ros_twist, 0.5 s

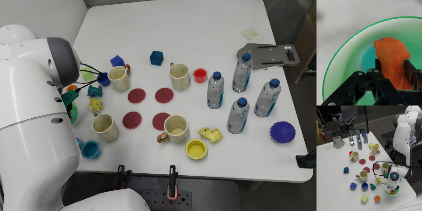R 473 438 33, -13 6 -99, -87 48 14, 40. Camera 16 -196 856, 53 18 -83, 8 -98 -17

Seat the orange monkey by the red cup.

twist: {linear: {x: 0.001, y: -0.001, z: 0.082}, angular: {x: -0.01, y: 0.01, z: 0.00}}
gripper: {position: 0.000}
